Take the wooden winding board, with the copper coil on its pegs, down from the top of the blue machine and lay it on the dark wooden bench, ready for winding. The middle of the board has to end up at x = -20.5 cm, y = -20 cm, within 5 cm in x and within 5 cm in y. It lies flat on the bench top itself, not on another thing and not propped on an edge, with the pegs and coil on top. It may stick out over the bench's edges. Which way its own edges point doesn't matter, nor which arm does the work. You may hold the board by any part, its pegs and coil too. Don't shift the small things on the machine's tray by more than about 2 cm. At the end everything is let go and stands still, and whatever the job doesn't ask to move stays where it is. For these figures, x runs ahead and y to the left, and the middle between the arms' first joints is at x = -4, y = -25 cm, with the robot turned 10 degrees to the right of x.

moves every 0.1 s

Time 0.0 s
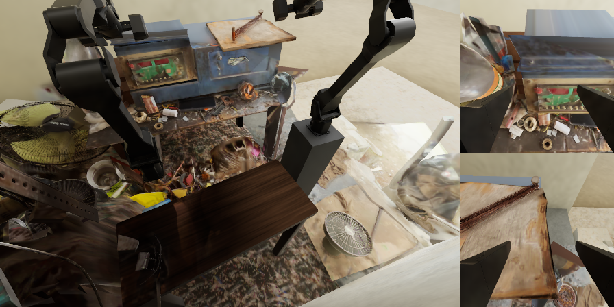C550 R551562473472563572593499536087 L405562425477569568595500532087

R498499500498502502494
R495498501495504504494
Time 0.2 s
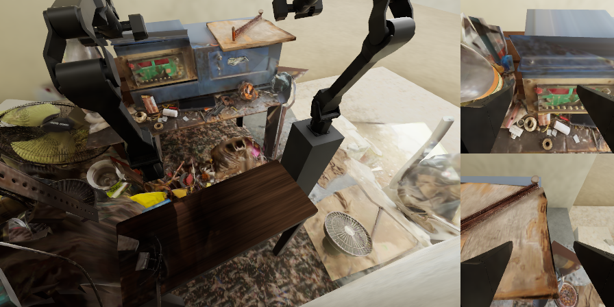C550 R551562473472564572594500535081 L405562425477569568595500532086

R490495501492508507488
R487494501490510509491
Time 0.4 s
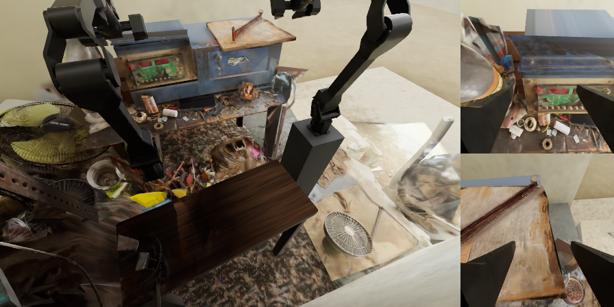C550 R548561473473567569595509529069 L405562425477569568595500532086

R482494501488514512481
R478494501486516513491
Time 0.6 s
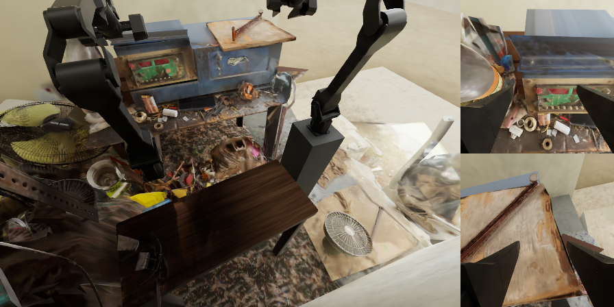C550 R546560474474570566596516521062 L405562425477569568595500532086

R473494499485518513479
R470493496486519511493
